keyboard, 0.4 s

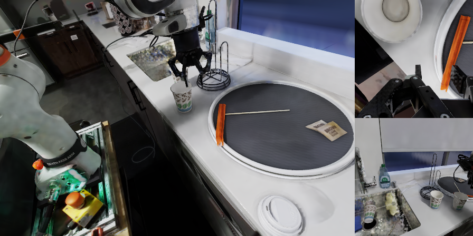R 5 316 507, 6 99 -14, 99 -8 -9, 43. Camera 676, -11 67 73, 99 16 0

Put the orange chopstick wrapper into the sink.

> d31 f34 s28 i4 e4 j2
